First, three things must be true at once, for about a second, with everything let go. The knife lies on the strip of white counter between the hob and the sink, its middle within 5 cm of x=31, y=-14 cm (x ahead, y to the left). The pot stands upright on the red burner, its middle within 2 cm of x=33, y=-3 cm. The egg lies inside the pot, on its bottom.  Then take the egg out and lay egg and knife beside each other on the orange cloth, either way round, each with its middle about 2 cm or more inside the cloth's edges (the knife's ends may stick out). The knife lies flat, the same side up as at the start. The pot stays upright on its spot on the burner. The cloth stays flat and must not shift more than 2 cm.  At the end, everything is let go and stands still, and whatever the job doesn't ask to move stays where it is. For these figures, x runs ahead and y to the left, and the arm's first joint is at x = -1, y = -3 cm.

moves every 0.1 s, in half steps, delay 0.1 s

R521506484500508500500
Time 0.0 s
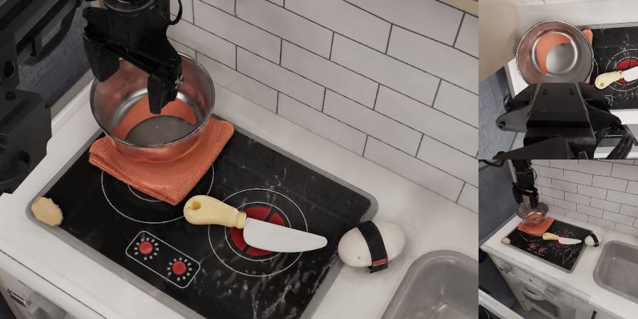C556 R473629357496600493421501562056

R541514465498516498500
R559518453500522498500
R566514451502524498500
R566512451502526496500
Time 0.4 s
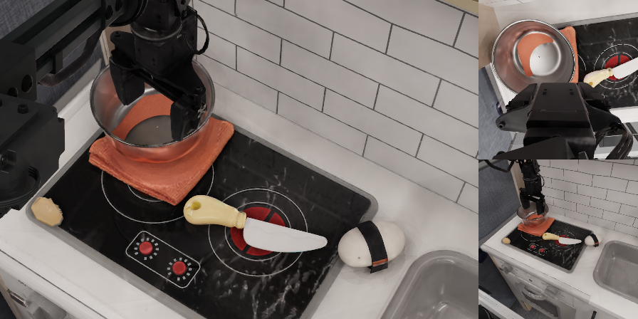C556 R481632350495600493428501570056

R567514453502526496500
R569516455502526496500
R571516455500526496500
R550510466498518498500
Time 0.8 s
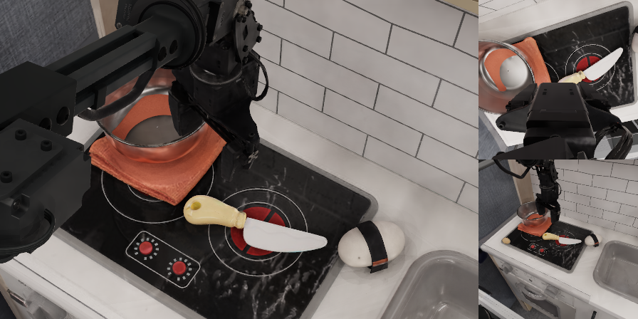C556 R493635343496600496441501581056

R550512470500518498500
R558518470500520498500
R568524465500524496500
R550518470498518498500
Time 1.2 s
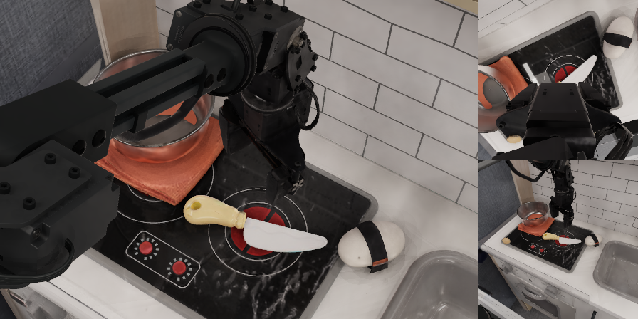C556 R503635338498600499452500588056

R550518474498516498500
R558524474498518498500
R562526475498520498500
R554522476498518498500
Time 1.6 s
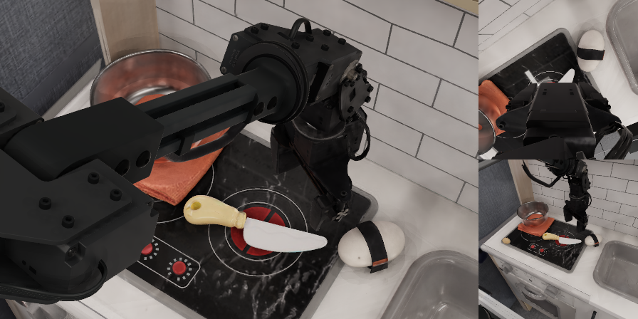C556 R513639334499600499462500593056

R543520481498514498500
R535516485498512498500
R533516487498510498500
R527514488498508498500
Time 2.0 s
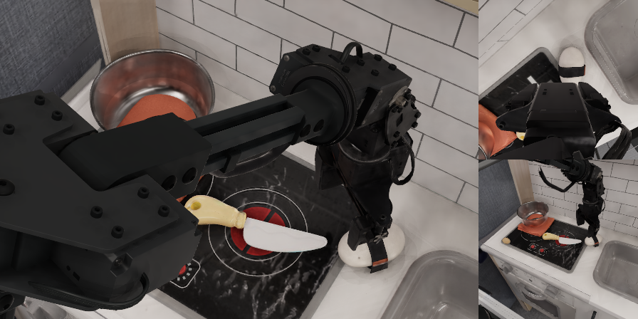C556 R520641332499600499470501595056

R521512488498508498500
R519510491500506498500
R519512491500506500500
R519512491
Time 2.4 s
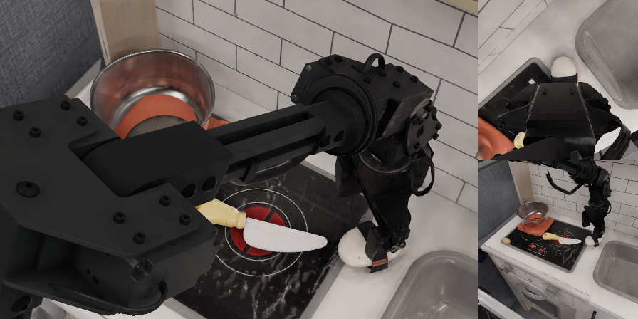C556 R523642331500600500474501597056

R517510493498506500500
R512510493
R506508496
R502506496
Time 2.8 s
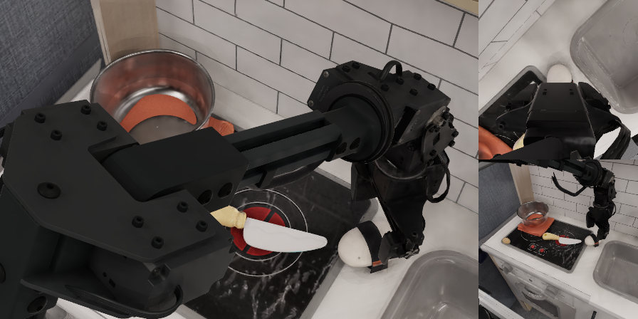C556 R526642330501600500477500597056

R502506496
R502506498
R500506496
R500506496
hold
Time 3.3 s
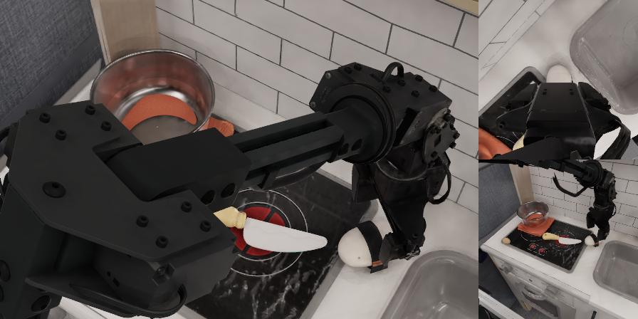C556 R526643330500600499477501597056

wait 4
R494518500
R488532503
R486540503
R486544503
R490534505
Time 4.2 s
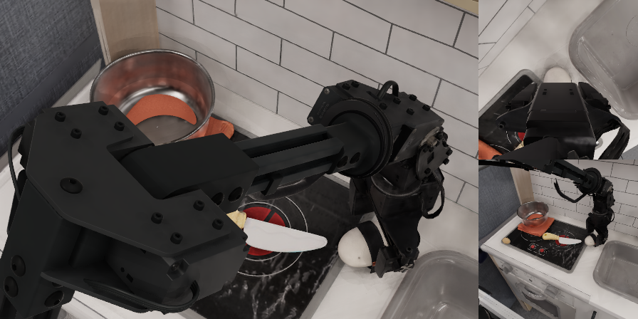C556 R526649330501600500479501598056

R492524503
R494512504500498500460
R496506504500498498460
R494502504500498500460
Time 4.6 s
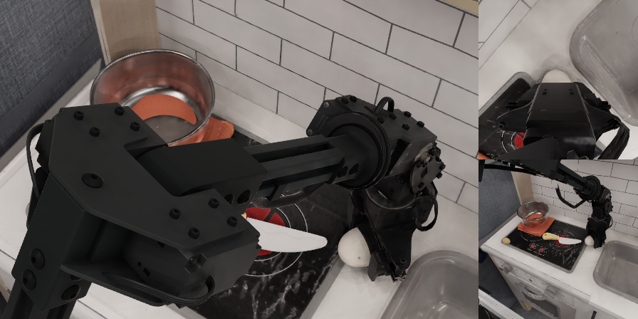C556 R525652330501600499479501598031

R494502502500498500469
R496502504500498500469
R494502504500498500469
R496492504
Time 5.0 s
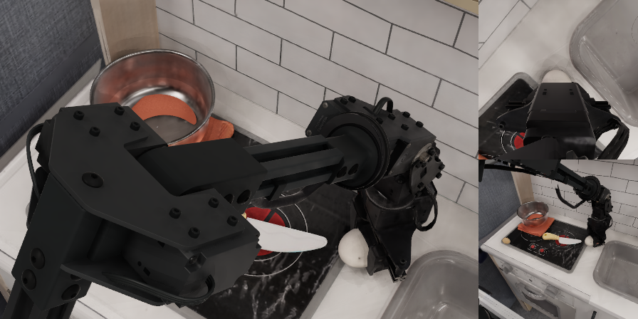C556 R525652330501600499479501598031

R498484504
R500470502
R504460504
R502454502
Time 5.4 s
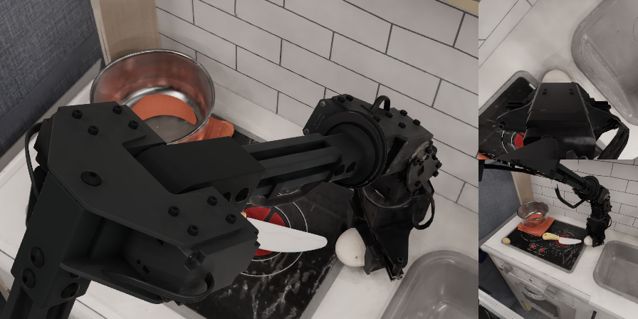C556 R524652330499600497478502598031

R504448506
R504460506
R504478504
R502488502
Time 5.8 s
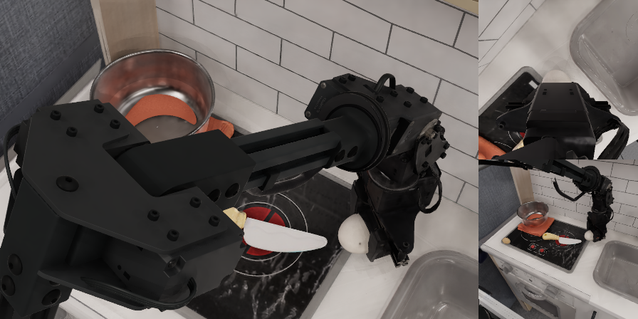C556 R525646330500600498478502598031

R502488502
R502488502
R502488502
R500492500
R500496500
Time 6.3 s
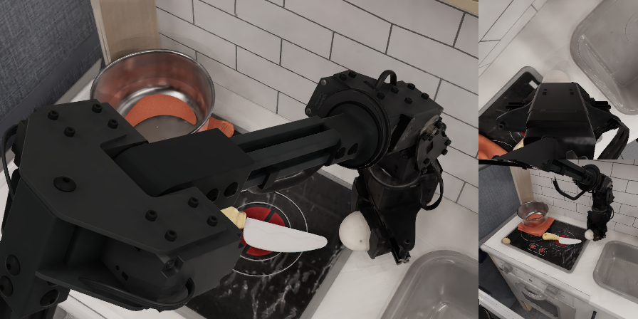C556 R525645330500600498478502598031

hold
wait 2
R478494502
R456492503
R434488505
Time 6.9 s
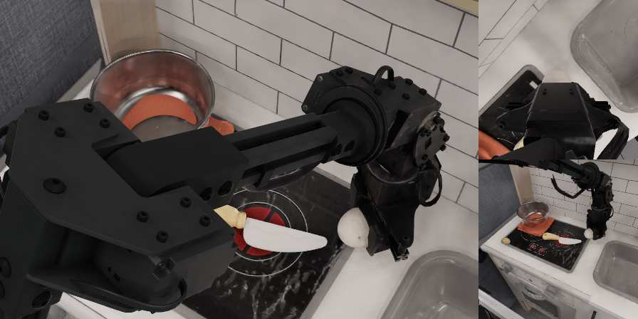C556 R522644330500600498479502598031

R424488506
R436490507
R436490509
R431490509
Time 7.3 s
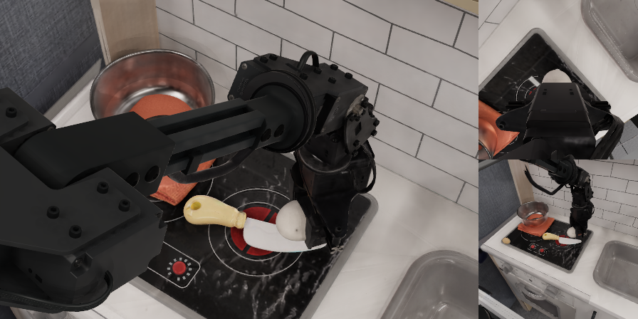C556 R508641331499600497479503598031

R431490509
R431488521
R432488529
R436490529
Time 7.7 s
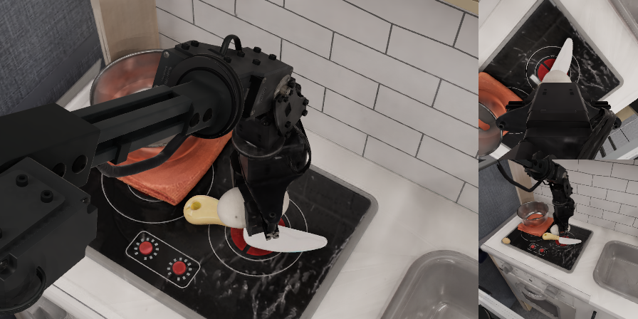C556 R496638335499600498480502598031

R441490539
R445490548
R453490548
R458494555
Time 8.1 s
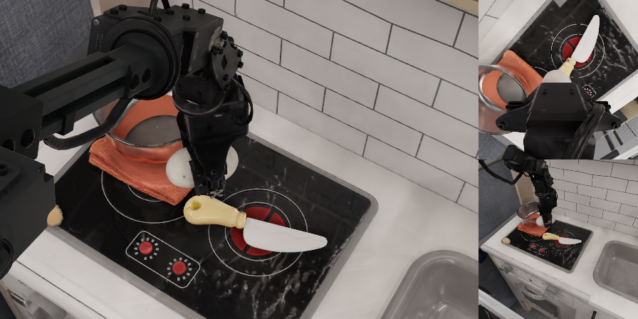C556 R486634343501600501479500598031

R461496561
R466502557
R464518555
R466528559
